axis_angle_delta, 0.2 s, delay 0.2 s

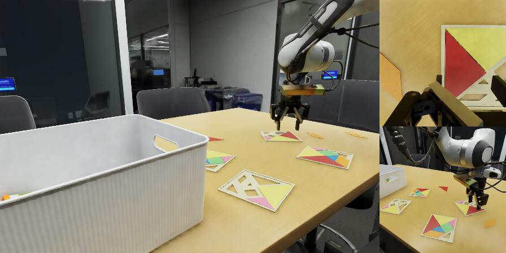R 601 -199 32, 0 -1 -100, 54 84 -1, 68. Camera 26 535 273, 86 -45 -26, -47 -88 -2

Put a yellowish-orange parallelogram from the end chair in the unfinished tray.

position: -0.3 0.3 2.9; rotation: 0.87 0.47 0.18 0.8; gripper: 6.7
